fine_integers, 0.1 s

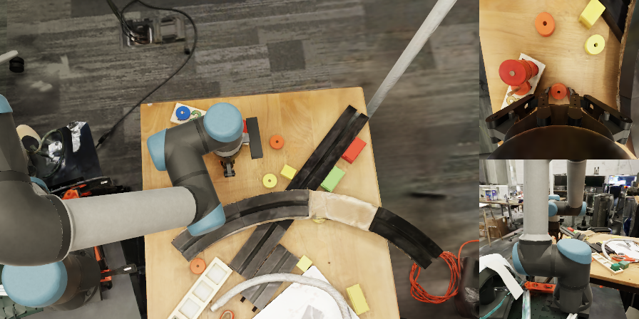R 435 203 23, 0 1 -100, -8 -100 -1, 36. Camera 394 -101 1181, 6 25 -97, 98 -22 0
43477,20345,2263,-31334,1225,29,3639

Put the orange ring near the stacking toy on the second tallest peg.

43530,20340,5607,-31319,1224,-4,32
